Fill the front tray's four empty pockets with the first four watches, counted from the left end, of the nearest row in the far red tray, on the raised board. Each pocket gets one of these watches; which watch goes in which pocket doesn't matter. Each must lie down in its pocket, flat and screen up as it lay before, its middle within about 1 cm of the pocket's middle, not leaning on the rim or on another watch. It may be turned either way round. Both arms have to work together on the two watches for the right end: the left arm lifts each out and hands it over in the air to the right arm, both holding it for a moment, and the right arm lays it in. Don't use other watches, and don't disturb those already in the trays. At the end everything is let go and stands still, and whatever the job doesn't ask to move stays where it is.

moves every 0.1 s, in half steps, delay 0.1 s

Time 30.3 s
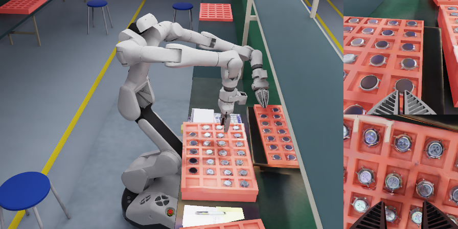C535 R567775618499600504517505402050e500674599 L639789690509559420401500490004e555708782 E500555

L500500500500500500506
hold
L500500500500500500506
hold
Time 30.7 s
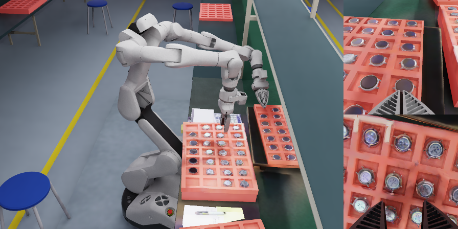C535 R567775618499600504517505402050e500674599 L639789690509559420401500490000e555708782 E500555

hold
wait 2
L501504506500502500540
L500508512500502500540
L501514522500504500532
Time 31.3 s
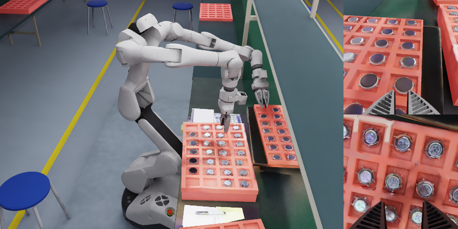C535 R567775618499600504517505402050e500674599 L639790691508559420400500490025e555709782 E500555

L499522535501506502513
L504520535501504502506
L505516529500504500500
L504510519
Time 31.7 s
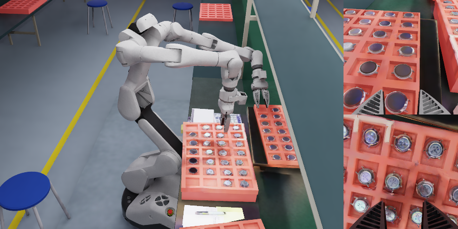C535 R567775618499600504517505402050e500674599 L638794697505560420400499493047e557709779 E500555

L503504510
L500502504
Le506490494
Le506490494
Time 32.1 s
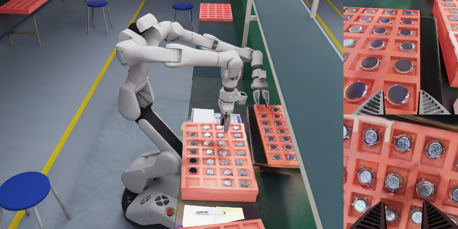C535 R567775618499600504517505402050e500674599 L638796700503560420400498494047e558710777 E500555

L513490502
L509494500
L503498498
hold
